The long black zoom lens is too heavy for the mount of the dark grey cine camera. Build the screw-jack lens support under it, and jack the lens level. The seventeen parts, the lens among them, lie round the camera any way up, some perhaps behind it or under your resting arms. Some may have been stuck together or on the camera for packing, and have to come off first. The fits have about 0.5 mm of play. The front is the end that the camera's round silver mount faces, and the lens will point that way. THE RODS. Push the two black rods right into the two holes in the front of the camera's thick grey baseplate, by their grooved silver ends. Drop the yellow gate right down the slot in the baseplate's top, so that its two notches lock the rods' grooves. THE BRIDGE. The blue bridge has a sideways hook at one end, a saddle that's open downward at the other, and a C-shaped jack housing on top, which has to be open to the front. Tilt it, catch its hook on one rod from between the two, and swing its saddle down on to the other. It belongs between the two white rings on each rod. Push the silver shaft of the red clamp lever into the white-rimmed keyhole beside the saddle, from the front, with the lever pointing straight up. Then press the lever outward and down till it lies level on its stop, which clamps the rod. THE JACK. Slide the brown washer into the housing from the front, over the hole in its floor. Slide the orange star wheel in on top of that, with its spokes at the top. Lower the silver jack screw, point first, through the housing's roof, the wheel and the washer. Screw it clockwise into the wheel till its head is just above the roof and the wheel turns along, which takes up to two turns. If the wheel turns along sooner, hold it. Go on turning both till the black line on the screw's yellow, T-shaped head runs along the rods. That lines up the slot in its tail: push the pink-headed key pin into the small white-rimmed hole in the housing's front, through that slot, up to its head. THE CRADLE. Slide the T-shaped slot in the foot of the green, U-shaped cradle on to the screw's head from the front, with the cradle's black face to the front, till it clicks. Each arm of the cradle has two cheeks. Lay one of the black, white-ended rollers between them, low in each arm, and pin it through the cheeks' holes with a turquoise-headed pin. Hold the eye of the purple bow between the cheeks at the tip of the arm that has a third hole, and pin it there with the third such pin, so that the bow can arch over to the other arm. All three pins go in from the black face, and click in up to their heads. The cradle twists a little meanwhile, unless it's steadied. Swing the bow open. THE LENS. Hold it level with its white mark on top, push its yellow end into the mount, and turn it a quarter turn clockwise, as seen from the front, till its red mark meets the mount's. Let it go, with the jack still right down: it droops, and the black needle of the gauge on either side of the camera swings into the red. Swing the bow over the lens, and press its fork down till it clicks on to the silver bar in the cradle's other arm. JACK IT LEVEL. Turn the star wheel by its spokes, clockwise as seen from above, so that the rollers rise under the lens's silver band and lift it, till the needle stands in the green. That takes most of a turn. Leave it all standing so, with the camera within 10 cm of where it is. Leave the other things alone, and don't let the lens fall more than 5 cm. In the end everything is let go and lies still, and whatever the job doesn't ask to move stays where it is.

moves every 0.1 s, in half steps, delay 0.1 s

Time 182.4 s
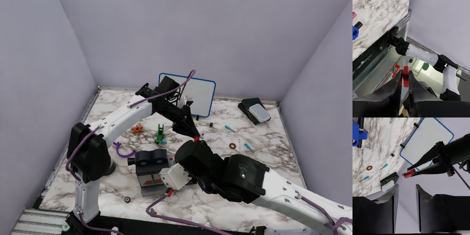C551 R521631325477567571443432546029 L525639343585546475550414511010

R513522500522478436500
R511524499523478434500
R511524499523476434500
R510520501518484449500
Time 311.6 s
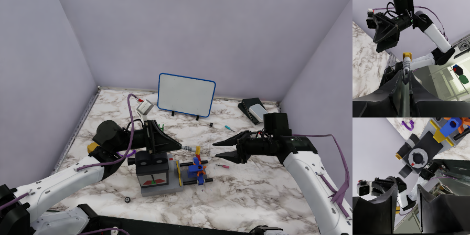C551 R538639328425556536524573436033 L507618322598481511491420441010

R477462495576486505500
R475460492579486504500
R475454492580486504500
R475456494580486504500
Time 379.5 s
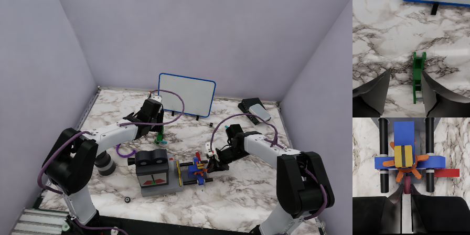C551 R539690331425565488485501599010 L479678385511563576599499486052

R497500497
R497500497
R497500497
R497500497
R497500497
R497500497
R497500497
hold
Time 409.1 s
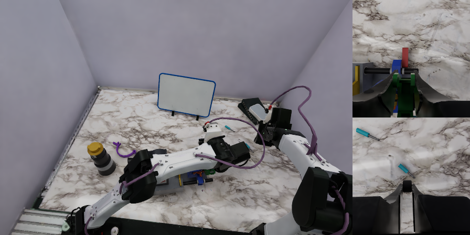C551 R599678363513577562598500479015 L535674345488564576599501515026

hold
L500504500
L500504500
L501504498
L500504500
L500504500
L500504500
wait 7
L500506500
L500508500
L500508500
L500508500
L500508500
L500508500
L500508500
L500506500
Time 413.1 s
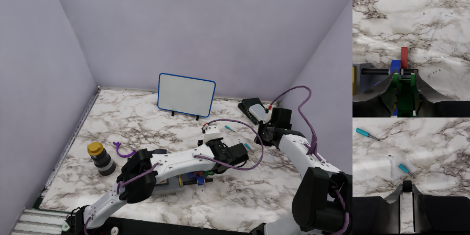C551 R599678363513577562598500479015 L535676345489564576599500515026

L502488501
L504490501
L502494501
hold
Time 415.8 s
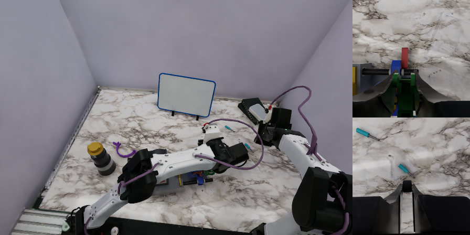C551 R599678363513577562598500479015 L535677345488564576599500515026

L485478500
L486478498
L485478500
L486478498
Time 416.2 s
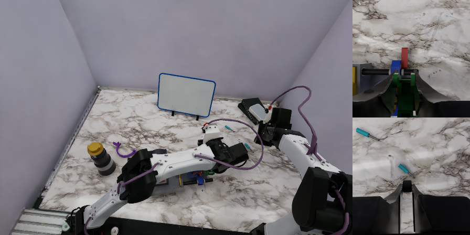C551 R599678363513577562598500479015 L535677345488564576599500515026

L486478498
L488482498
L488490498
L489498501
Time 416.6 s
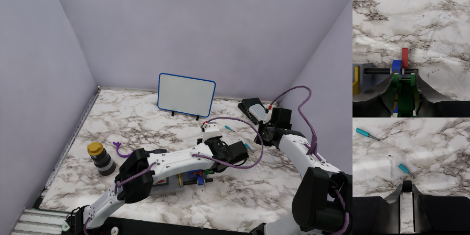C551 R599678363513577562598500479015 L533673345489564576599499515026

L496506501
L500506500
L500504500
L500504500
L500504500
L500504500
L500504500
L500504500
L500504500
L500504500
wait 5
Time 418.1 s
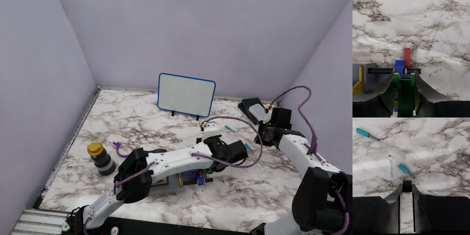C551 R599678363513577562598500479015 L533674345488564576599500515026

hold
L510502503
L511502504
L511502504
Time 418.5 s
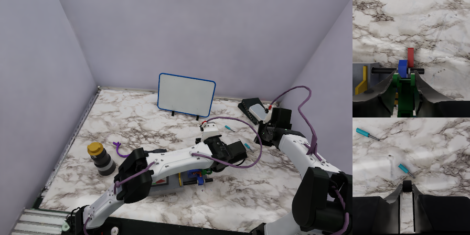C551 R599678363513577562598500479015 L531674345487564576599503515026

L508502502
L501502503
L496500501
L492500500
L486500498
L482500497
L478500497
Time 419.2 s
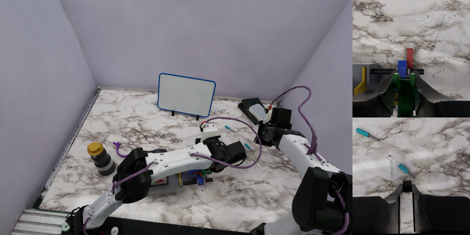C551 R599678363513577562598500479015 L531674345488563576599501515026

L476500497
L476502497
L476502497
L480502498
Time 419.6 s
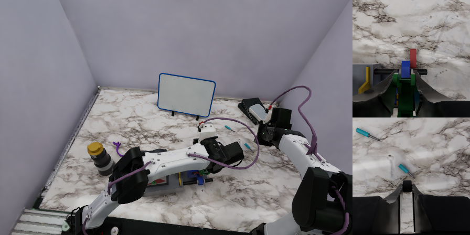C551 R599678363513577562598500479015 L529674345488563577599501515026

L484502497
L488502498
L488502498
L488502498
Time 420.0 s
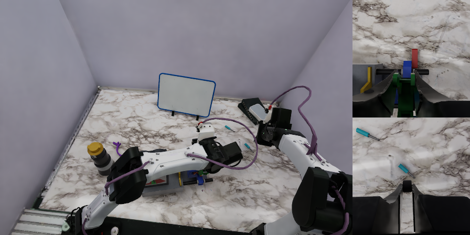C551 R599678363513577562598500479015 L528674345488563577599501515026

L489502496
L490500499
L492500498
L494500498
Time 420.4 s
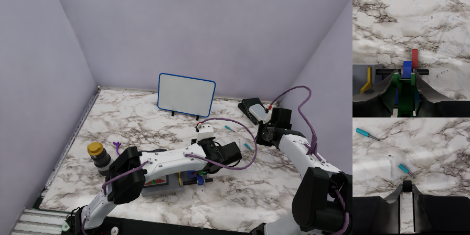C551 R599678363513577562598500479015 L528674344489563577599500515026

L494500498
L494500498
L494500498
L494500498
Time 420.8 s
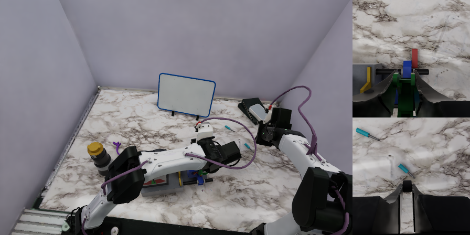C551 R599678363513577562598500479015 L528674345489564576599499515026

L494500498
L494500498
L494500498
L494500498
L496500499
L496500499
L496500499
L496500499
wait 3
L492500500498500506490
L486500498500500508490
L482500498498502512490
L475500499498502514490
L471500497497502518490
L465500497498502520490
L467500498498502520490
L467500498498502520490
L467500498498502520490
L467500498498502520490
L467500498498502520490
L467500498498502520490
L467500498498502520490
L467500498498502520490
L478494497498502514490
L490490499500502506490
L502486501503500499490
L514482502502500492490
L522478503504500487490
L530476505505500483490
L534474504507500479490
L534474504507500479490
L540470506508500475490
L546468506508498473490
L552466508508498469490
L556464507509498465490
L558464508509498465490
L556464507509500465490
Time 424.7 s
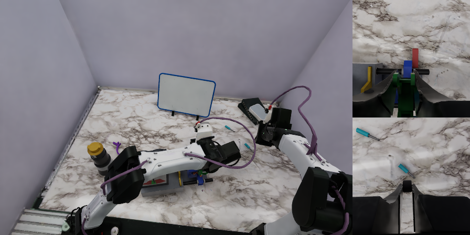C551 R599678363513577562598500479015 L528674344488564576599499516026

L556464507508500467490
L556464507508500467490
L556464507508500467490
L556464507508500467490
L555464507508500467490
L552466508510500469490
L550468507510500469490
L548468509509498471490
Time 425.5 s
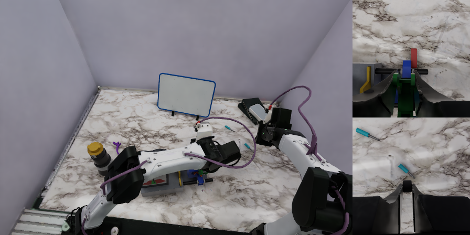C551 R599678363513577562598500479015 L528674345489564576599497516026

L545470510507498471490
L543472509508498473490
L539476510508498475490
L539476510510498476490
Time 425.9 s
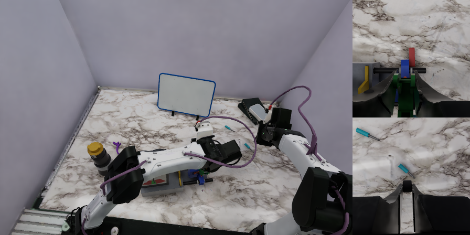C551 R599678363513577562598500479015 L529673344490564576599496516026

L538476512510498476490
L527482508507498483490
L517488507505498489490
L517488507505498489490
L509492505504500495490
L503496505503500499490
L499500504501500503490
L499500504
L493502502501500504490
L489506503501500509490
L483508501500500513490
L479512500500500515490
L479512500500500515490
L479512502500502515490
L479512500500502515490
L479512500500502515490
L479512500500502515490
L479512500500502515490
L481512500500502515490
L481512500500502515490
L481510500500502515490
L481510500500502515490
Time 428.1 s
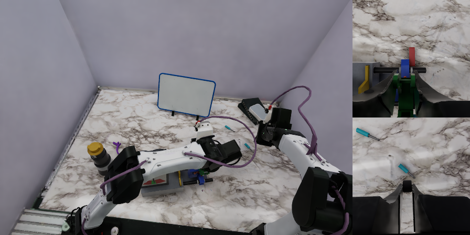C551 R599678363513577562598500479015 L529673344490564576599496516026

L481510500500500513490
L481510500498500512490
L483510501498500512490
L483510501499500510490
L486510498499500510490
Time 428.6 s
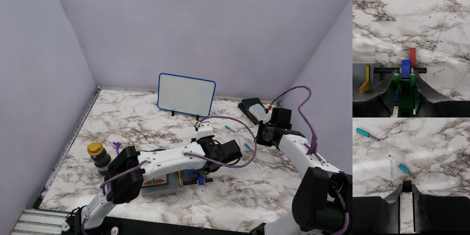C551 R599678363513577562598500479015 L529673344490564576599497516026

L487510496499500510490
L489510496499500510490
L490510499500500508490
L492510500
L494510500
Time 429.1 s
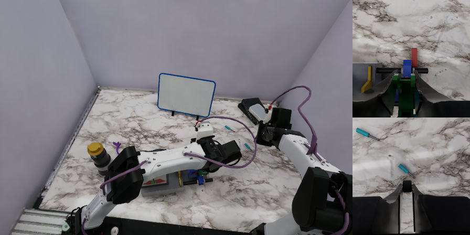C551 R599678363513577562598500479015 L528673344489564576599498516026

L494510498
L494510500
L494510498
L496510499
L496510499
L496504499
L496500499
L496500499499500502520
L496500499499500502520
L498500499497500501517
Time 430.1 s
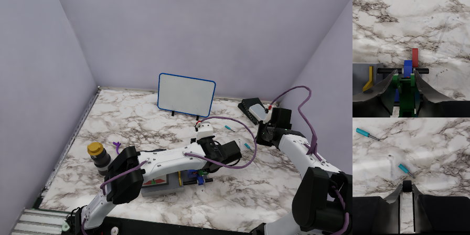C551 R599678363513577562598500479015 L526672344486562577599503516043

L513502498496500492500
L518504497495500490500
L520504498495500488500
L520504498495500488500
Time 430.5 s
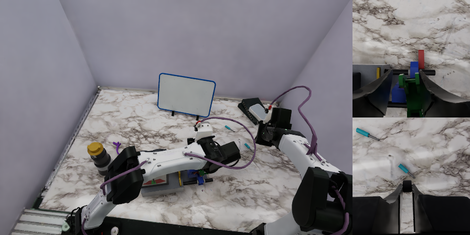C551 R599678363513577562598500479015 L525672344485562577599505516044

L523488480495500488500
L523472461497500491500
L513456439495504494500
L498452420493508502500
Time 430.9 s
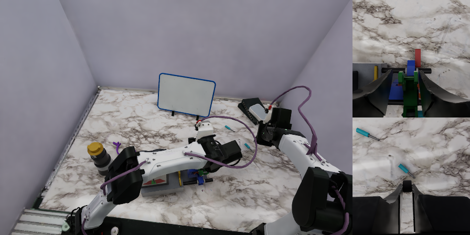C551 R599678363513577562598500479015 L528669342488563577599501515044

L486462424491510508500
L466452427491514510500
L454438431489520509500
L448432431489522509500
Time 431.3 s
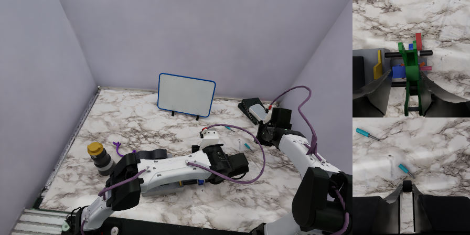C551 R599678363513577562598500479015 L527667332489565575599507508044

L437432426487526515500
L439444420486530519500
L438460424486530523500
L434466423483532526500
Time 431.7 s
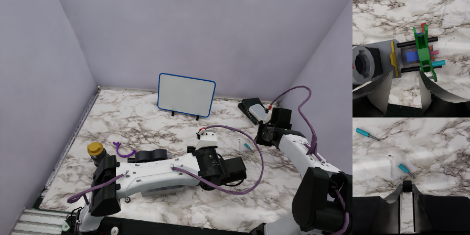C551 R599678363513577562598500479015 L520657322495568573599513495044

L430464423483534528500
L437468434484530524500
L432470435483534526500
L431476434483538528500
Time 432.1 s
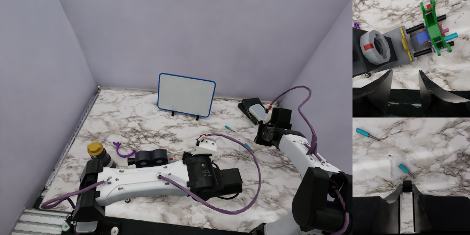C551 R599678363513577562598500479015 L514653312499572570595521479044

R476492482500494500490 L431484441482538530500
R454482465498490499490 L435490446483536528500
R435474448498486499490 L442494457484534524500
R425464437498484499490 L444504466486532525500
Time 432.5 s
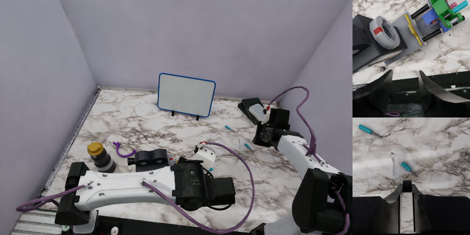C551 R594677360510578562599500484015 L507651305501576565587531462044

R427460431500486500490 L449508469484534524500
R432468428496488501490 L452510472485534522500
R433478425494490500490 L455514476485534522500
R435482425492490500490 L460518479485534521500
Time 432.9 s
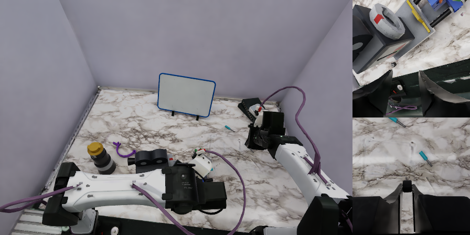C551 R581669353503576565600501494015 L500652302500580560577539449044

R436484423490490499490 L466522483484534518500
R435484427492492498490 L469524486484534516500
R436486432492492498490 L469526486484534516500
R439490435492494498490 L471526487484534516500
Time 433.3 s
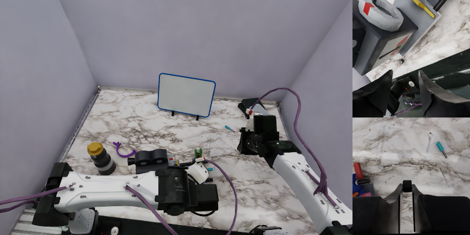C551 R569665344496576565600502504015 L495656301500583555563543436044

R438492443490496497490 L470526489483534515500
R436494449491498495490 L469528490483534515500
R438494456493500496490 L471526493483532514500
R435488467497502497490 L471526493483532514500
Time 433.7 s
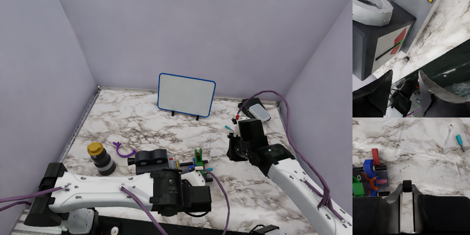C551 R556665336491578561599502512015 L490660300500587550548544424044

R435480480501504498490 L471528493483532515500
R434476490503504497490 L471528493484532516500
R429482499503504497490 L469530492484532516500
R430492503501506496490 L467530492483534515500
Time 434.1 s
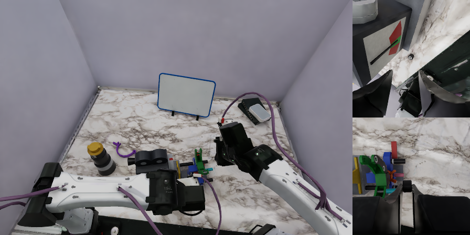C551 R543663333488578561599502517015 L486664299498589545533543416044

R437496506501506496490 L469528492483532514500
R444500512503506497490 L465530491482534517500
R448504517505506497490 L463536491481538519500
R462510522505508497490 L457542491478542524500
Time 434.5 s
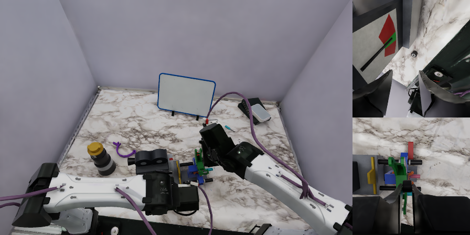C551 R532665332488580559598501519015 L482669299496592540515540410044

R473514527507508498490 L455544490478544524500
R487504527511508499490 L455542490476546524500
R494492525510508501490 L455542490476548524500
R498490518510506501490 L455542490475548526500
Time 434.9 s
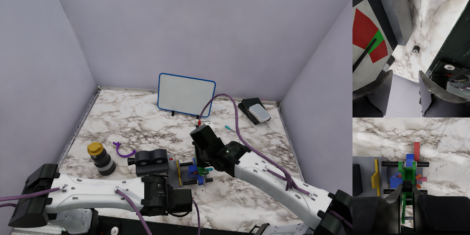C551 R528668334489579560598501518015 L475675298490594533491532406044

R500492515506506500490 L455544490475548526500
R502492513507506498490 L455544490475546526500
R503494511507506498490 L453544489475546526500
R503494511505504497490 L455540490478544524500
